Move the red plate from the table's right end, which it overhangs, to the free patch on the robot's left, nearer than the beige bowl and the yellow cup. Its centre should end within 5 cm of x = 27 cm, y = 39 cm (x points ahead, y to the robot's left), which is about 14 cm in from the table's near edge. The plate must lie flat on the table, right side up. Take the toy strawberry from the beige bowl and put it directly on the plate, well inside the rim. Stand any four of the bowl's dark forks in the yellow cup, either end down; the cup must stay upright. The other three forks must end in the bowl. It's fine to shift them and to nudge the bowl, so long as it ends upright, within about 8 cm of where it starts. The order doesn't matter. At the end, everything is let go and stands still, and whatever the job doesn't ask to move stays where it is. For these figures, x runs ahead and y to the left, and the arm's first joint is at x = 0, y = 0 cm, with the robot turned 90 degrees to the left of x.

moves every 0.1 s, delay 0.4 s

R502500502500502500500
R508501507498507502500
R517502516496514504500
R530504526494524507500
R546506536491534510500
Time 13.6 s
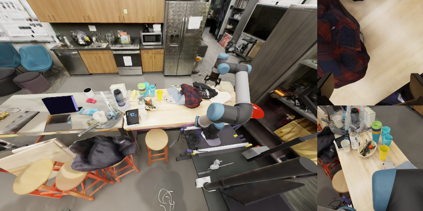C549 R630667470500600500585500448085

R563509544488545513500
R582512550485555515500
R601516552483563518500
R622522550481571520500
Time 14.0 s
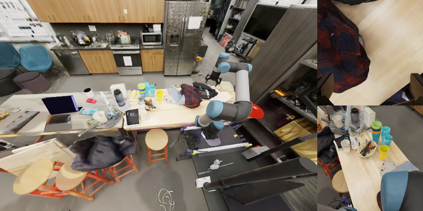C549 R635668475497600497577501437085

R599519537484556516500
R615523530483561518500
R631529521481566521500
R607524514485553517500
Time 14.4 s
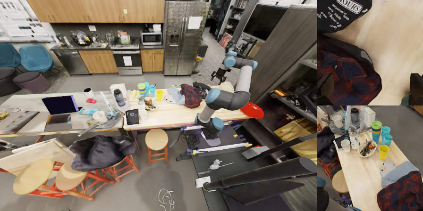C549 R655670488481598490541499409085

R629531504482561521500
R596524499487544516500
R620532488484554520500
R642541473481562524500
